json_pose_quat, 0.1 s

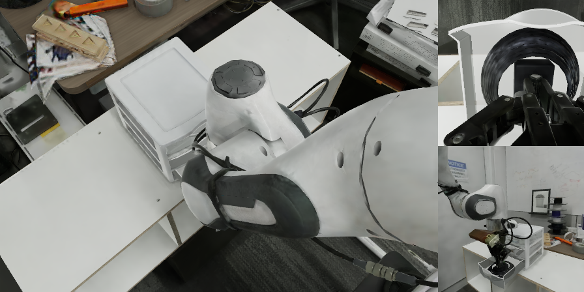R 528 -71 52, 0 0 -100, 1 100 0, 13. Camera 315 141 786, 35 -30 -89, -65 -76 0
{"arm": {"position": [0.528, -0.071, 0.052], "rotation": [0.001, 0.005, 1.000, 0.001], "gripper": 0.013}}

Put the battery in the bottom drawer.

{"arm": {"gripper": 0.028}}
